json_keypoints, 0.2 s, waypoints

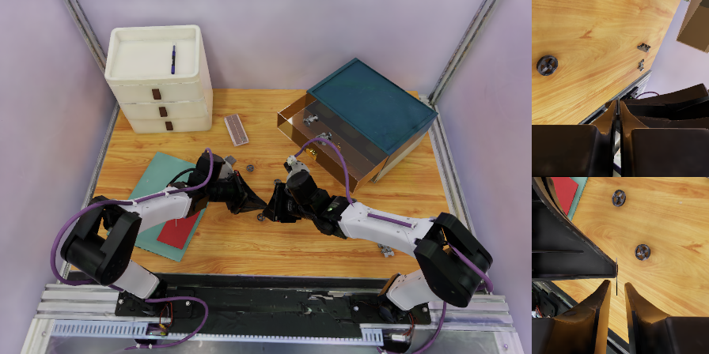R 231 12 97, 46 62 -63, 28 -78 -56, 16. L 255 31 101, 27 -79 -55, 26 -49 83, 1. Camera -164 1 957, 51 2 -86, 3 -100 -1
{"right": {"points": [175.7, -62.5, 172.7, 225.9, 26.3, 106.9, 236.1, -1.9, 86.6]}, "left": {"points": [222.3, 125.9, 167.5, 257.3, 26.3, 109.6, 251.9, 36.4, 92.6]}}

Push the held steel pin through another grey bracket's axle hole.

{"right": {"points": [175.7, -62.5, 172.7, 226.8, 23.8, 105.1, 235.2, 0.6, 88.4]}, "left": {"points": [222.3, 125.9, 167.5, 257.3, 26.4, 109.4, 252.0, 36.2, 92.8]}}
